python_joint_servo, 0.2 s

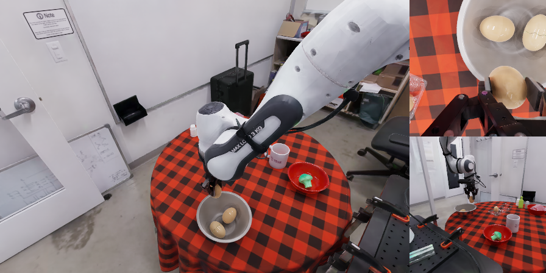R joints 22 42 -5 -105 5 146 5, 611 192 146, -1 0 -100, -16 99 0, 45. Camera 282 508 760, 59 -51 -63, -69 -72 -7
arm.servo_j([0.377, 0.734, -0.083, -1.830, 0.086, 2.556, 0.089])
arm.gripper.move(0.045)

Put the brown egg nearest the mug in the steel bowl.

arm.servo_j([0.437, 0.736, -0.111, -1.857, 0.124, 2.584, 0.257])
arm.gripper.move(0.005)
